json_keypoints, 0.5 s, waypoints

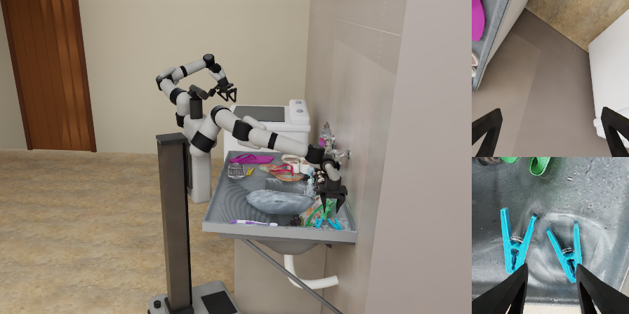R 352 -648 57, -2 0 -100, 88 -48 -2, 43. L 340 339 288, 38 -8 -92, -11 99 -13, 89. Base. Camera -532 -1819 792, 36 87 -34, 92 -39 0
{"right": {"points": [354.5, -647.5, 177.3, 324.3, -633.0, 57.8, 379.6, -662.9, 56.8]}, "left": {"points": [294.7, 348.4, 398.5, 334.3, 392.5, 280.7, 345.9, 284.9, 295.0]}, "base": [0.0, 0.0, 0.000]}

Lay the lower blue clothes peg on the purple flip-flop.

{"right": {"points": [306.2, -640.6, 170.1, 280.0, -620.5, 50.6, 328.7, -659.2, 49.6]}, "base": [-0.1, 0.0, 0.000]}
